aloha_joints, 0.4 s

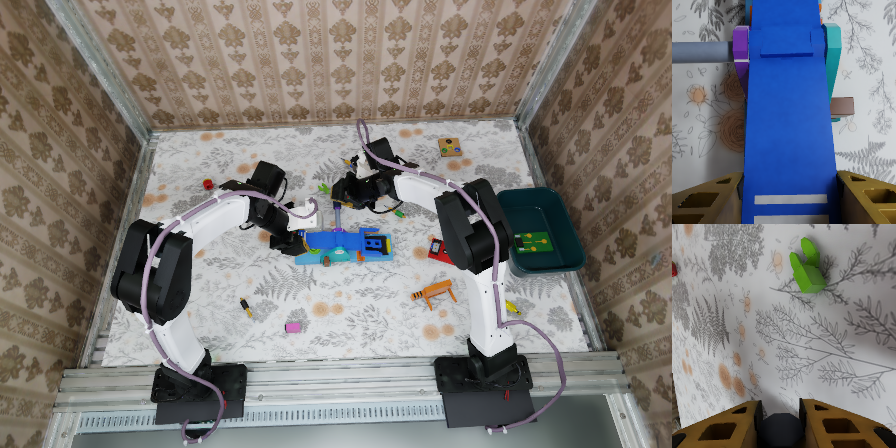R joints 22 125 85 -15 -35 39, 434 -7 64, 20 71 -68, 2 -69 -72, 21. L joints -27 104 70 -40 30 61, 311 75 83, 0 -55 -84, -100 -2 1, 43. Camera -138 -9 939, 49 1 -87, -3 -100 -2
[-0.470, 1.812, 1.215, -0.696, 0.525, 1.068, 0.46, 0.381, 2.175, 1.486, -0.266, -0.607, 0.687, 0.22]

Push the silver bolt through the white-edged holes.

[-0.470, 1.812, 1.215, -0.693, 0.529, 1.069, 0.31, 0.381, 2.172, 1.485, -0.285, -0.607, 0.695, 0.17]
